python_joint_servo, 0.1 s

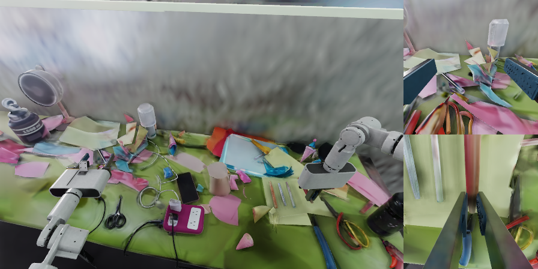R joints -14 53 -2 -67 83 76 28, 456 -429 51, 0 -1 -100, 6 -100 1, 10. L joints -79 -98 97 -103 35 11 -26, 579 412 146, 99 0 -13, 0 -100 -1, 94. Torso joints 255. Base. Camera 56 -1 730, 75 0 -66, 0 -100 0
right.servo_j([-0.252, 0.931, -0.036, -1.172, 1.450, 1.329, 0.495])
right.gripper.move(0.010)
left.servo_j([-1.378, -1.704, 1.695, -1.799, 0.610, 0.199, -0.448])
left.gripper.move(0.094)
torso.move(0.255)
base.move(0.000, 0.000, 0.000)

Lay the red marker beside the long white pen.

right.servo_j([-0.268, 0.951, -0.036, -1.170, 1.438, 1.319, 0.611])
right.gripper.move(0.000)
